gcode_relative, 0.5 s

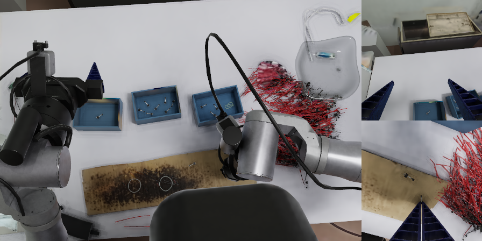R 221 -145 18, 0 0 -100, 44 -90 0, 4. L 441 219 228, 81 -13 -57, -13 -99 4, 103. Camera 135 18 1128, 19 -2 -98, -9 -100 0

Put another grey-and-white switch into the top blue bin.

T1 G91 G1 X-1.1 Y0.6 Z21.9 A0.0 B0.1 C0.1 S0.0
